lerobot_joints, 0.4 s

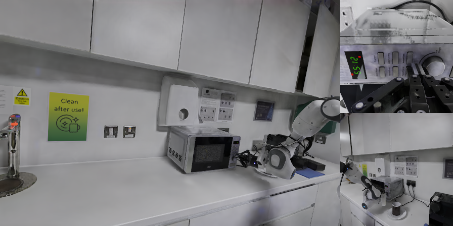R joints -16 7 4 -144 155 119 102, 629 -55 119, 99 15 -4, -4 0 -100, 3. Camera -121 960 484, 86 -49 -10, -48 -87 12
{"j1.pos": -15.9, "j2.pos": 6.8, "j3.pos": 3.8, "j4.pos": -144.2, "j5.pos": 155.4, "j6.pos": 119.0, "j7.pos": 101.8, "grip.pos": 4}

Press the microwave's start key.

{"j1.pos": -16.4, "j2.pos": -7.7, "j3.pos": 2.8, "j4.pos": -156.7, "j5.pos": 153.8, "j6.pos": 119.9, "j7.pos": 103.9, "grip.pos": 71}
